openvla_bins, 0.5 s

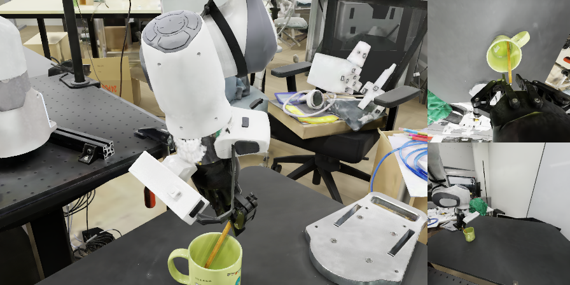R 28 130 659, 21 75 62, -62 -39 68, 34. Camera 548, 0 -88 -48

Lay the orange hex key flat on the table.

128 128 128 128 128 128 98
